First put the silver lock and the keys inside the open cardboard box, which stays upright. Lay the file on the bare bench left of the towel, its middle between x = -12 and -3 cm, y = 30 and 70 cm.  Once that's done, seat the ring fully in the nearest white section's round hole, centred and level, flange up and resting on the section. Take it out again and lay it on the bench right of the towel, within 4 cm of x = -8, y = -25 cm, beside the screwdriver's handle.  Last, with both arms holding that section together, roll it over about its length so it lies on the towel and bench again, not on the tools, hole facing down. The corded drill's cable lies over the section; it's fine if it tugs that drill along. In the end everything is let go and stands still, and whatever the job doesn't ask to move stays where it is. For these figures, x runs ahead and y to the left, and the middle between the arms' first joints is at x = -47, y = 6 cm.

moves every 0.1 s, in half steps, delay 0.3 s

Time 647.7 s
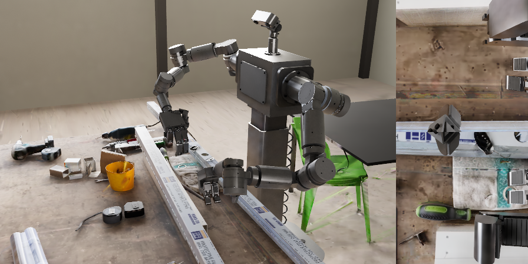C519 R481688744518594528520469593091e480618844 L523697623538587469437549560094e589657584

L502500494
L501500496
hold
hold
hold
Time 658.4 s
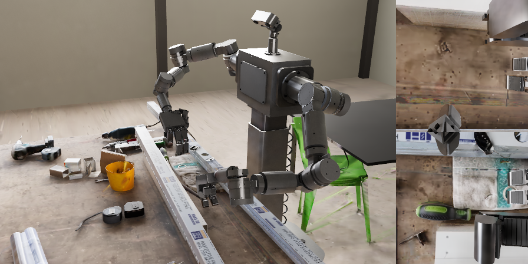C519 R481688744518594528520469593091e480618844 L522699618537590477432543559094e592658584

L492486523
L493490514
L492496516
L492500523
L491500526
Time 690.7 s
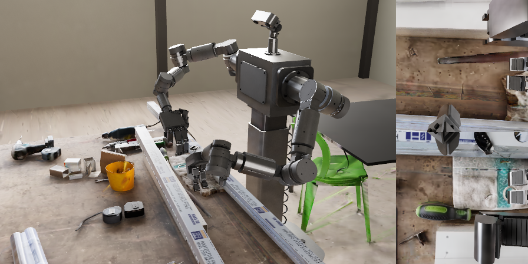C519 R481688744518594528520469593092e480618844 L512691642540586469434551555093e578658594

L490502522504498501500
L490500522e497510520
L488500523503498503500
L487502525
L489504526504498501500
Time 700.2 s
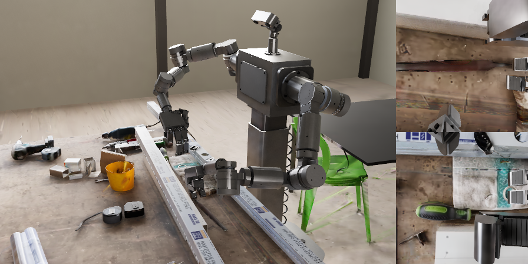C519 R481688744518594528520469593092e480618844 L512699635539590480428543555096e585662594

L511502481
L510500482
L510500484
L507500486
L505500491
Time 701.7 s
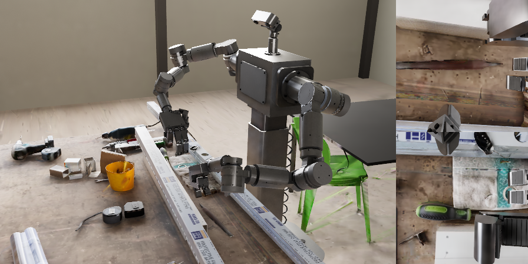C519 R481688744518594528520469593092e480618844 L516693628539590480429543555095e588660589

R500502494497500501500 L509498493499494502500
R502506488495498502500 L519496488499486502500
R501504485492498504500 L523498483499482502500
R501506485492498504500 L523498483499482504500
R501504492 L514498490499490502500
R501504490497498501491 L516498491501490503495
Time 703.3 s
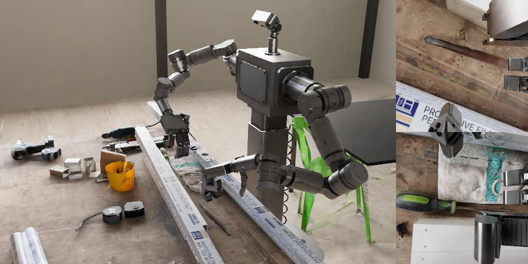C519 R481691738511598518517480596077e481624841 L528690620539592491413540530087e614663584

R499504485492498504495 L520496486499484502495
R501506485495498502500 L524498485499482502500
R501506485495496502500 L524496485499484502500
R501504492 L514498490499490502500
R503504492497498501496 L514500490499490502500
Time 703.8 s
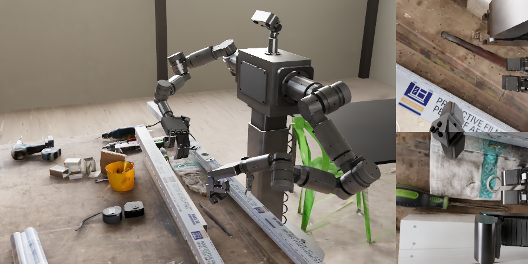C519 R481692734507599513516486598071e481628839 L533689616538593497409538517081e625664586

R500504487494498504500 L521498488501486503500
R501506485492498504500 L524496485501482503500
R501506485493498502500 L524496485499482502500
R501504490 L514500490499490502500
R501504490497498503495 L514498490499490502496
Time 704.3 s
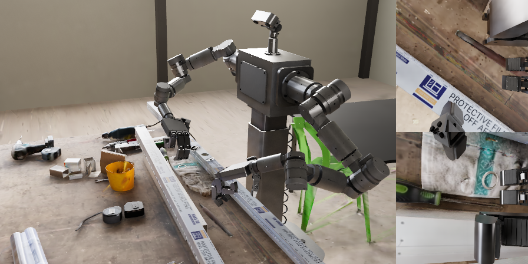C519 R481694731504600508514491599066e482630837 L538688612536593501407536505081e634666591

R500504487494496504495 L519496488501486503500
R501506485495496502500 L524498485501482503500
R503506486495498502500 L524496485499482502500
R503504491 L516498491500490500500
R501504492497498501496 L513498492500492500500
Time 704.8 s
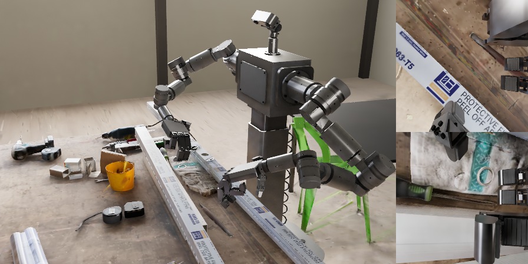C519 R481695728501600504512496599060e483633835 L543687609533594505406534493077e642667598

R500504489495498502500 L514496490501488503500
R501504490 L517498489501488503500
R501504492497498501500 L516498491499490502500
R501502492495498502500 L513498492499490502500
R501502492 L512498491499490502500
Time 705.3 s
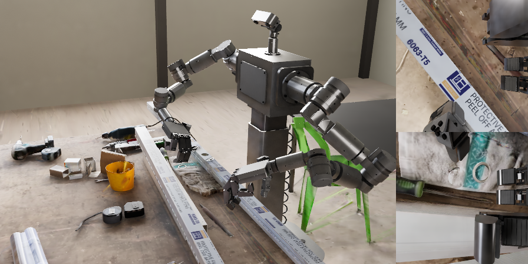C519 R481696725499600500510500599055e483636833 L548686606531595510407532482077e648667605

R500502494497498501500 L509498493500492500500
R500502494497498501495 L508498494500494500495e518490504
R502504494497500501495 L508498494499494502495e521488505
R501502496 L510500495500494500500
R499502496499498502500 L508500496502494501500
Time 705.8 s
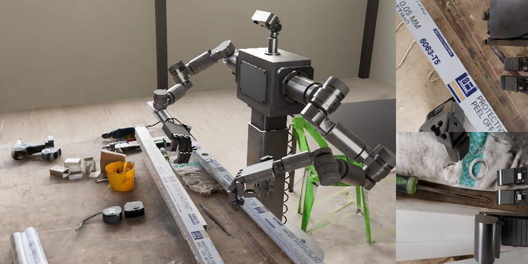C519 R481697723497600497509503600054e484638831 L551686603529595512409531474077e652667611

R499502496 L506498496
R501502496497500501500 L506498496500496500500
R501502496 L506500496499496502500
R501502498 L505500498499496502500
R499500497 L505498498e516488497
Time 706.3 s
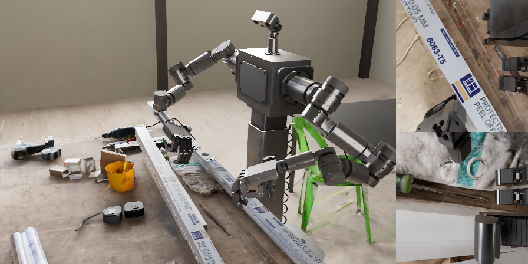C519 R481697722496600495508505600049e484639830 L553685602528595513410531470071e655666613

R499500496497498501500 L503498497500496500500e517486493
L505500498
R501502498 L505500498
L503500497500496500500
R501500498 L503500497
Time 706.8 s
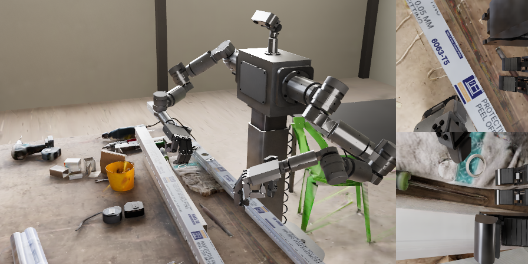C519 R481698721495600494507506600049e485640830 L554685601527595514410530467071e658664614

R501500496 L505500498
R499500496497500501500 L504498499500496500500e522478491
R499502497 L503498499e532466482
R501502498 L505500498e524472485
L505500498500498500500
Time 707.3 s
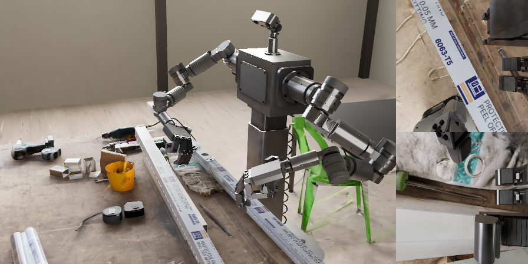C519 R481698720495600494507507600049e485640829 L555685601526595515411530465071e659663615

hold
hold
hold
hold
R501508498
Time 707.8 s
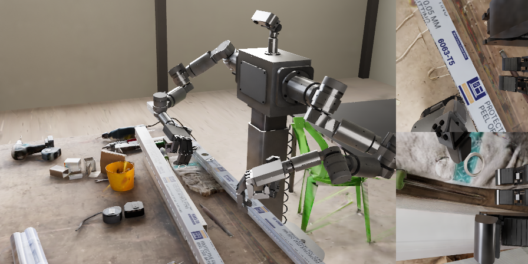C519 R481698720495600493507508599049e485640829 L556685600525595516412529463071e665657612

R501514498
R501514498
R499514497
R501512498
R501510498
R501508498
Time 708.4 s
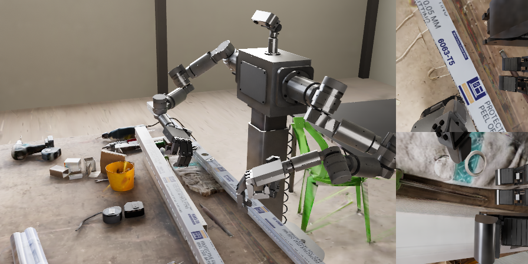C519 R481700719495600492507508599049e485642828 L556685600525595516412529463071e665657612

R501508498
R501508498
R501508498
R500506500
R500506500
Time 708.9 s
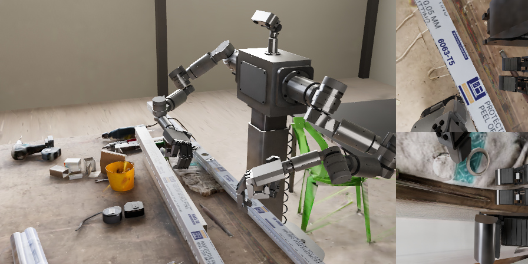C519 R481703719495600493507508599049e486643826 L556685600525595516412529463071e665657612

R501506498
R501506498
hold
R500504500
R500504500
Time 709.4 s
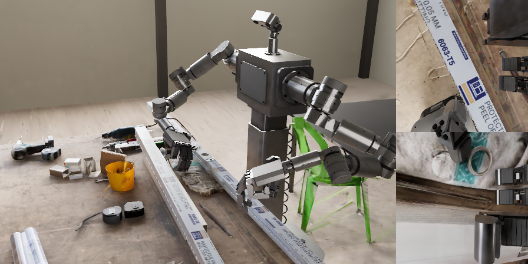C519 R481705719495600493507508599049e487644826 L556685600525595516412529463071e665657612

R500504500
R500504500
R500506500
R500506500
R498506499
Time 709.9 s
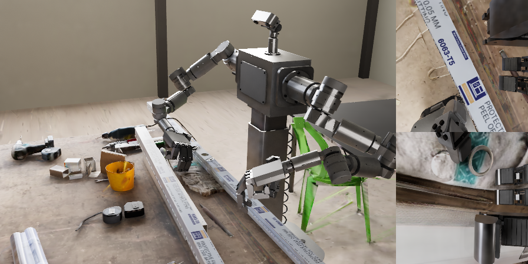C519 R481705719495600492507508599049e487644825 L556685600525595516412529463071e665657612

R498506499
R498504499499498502490
R497502501499498502490
R497502501499500502506
hold
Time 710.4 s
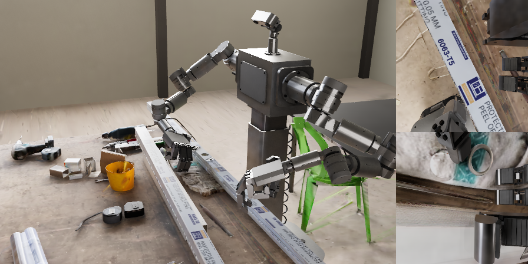C519 R481706718496600492507508599043e487645824 L556685600525595516412529463071e665657612

hold
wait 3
R501500498500500500495
R500500500500500500495
hold
hold
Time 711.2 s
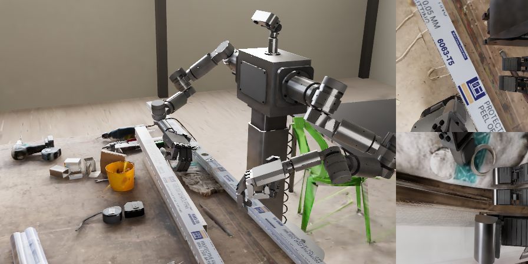C519 R481706718495600491507509599037e487645824 L556685600525595516412529463071e665657612

hold
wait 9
R500498500500500500520
R500496500500500500520
R501498498500500500509
hold
